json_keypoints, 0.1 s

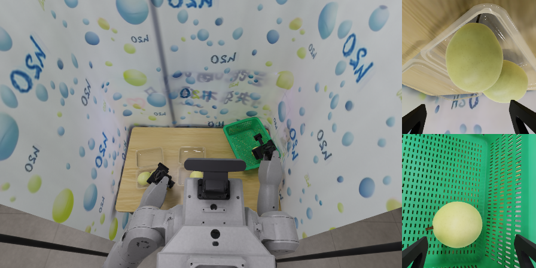R 543 -318 129, 58 1 -81, 42 -86 29, 89. L 359 319 116, 42 40 -82, -83 53 -17, 83. Camera -115 30 1343, 53 2 -85, 3 -100 -1
{"right": {"points": [473.2, -319.4, 226.9, 520.3, -271.7, 113.6, 565.6, -365.2, 145.0]}, "left": {"points": [308.8, 271.2, 213.8, 316.2, 345.9, 107.1, 401.7, 291.8, 124.5]}}

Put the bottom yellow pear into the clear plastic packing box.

{"right": {"points": [476.0, -312.3, 226.8, 518.7, -267.5, 110.3, 568.0, -359.2, 144.7]}, "left": {"points": [308.8, 271.3, 213.9, 316.3, 346.1, 107.2, 401.8, 292.0, 124.7]}}
